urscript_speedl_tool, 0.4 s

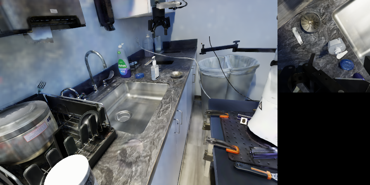R 124 100 931, 0 100 0, -88 1 -47, 87. Camera 402, -6 46 89, 99 14 0

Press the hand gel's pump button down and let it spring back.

halt
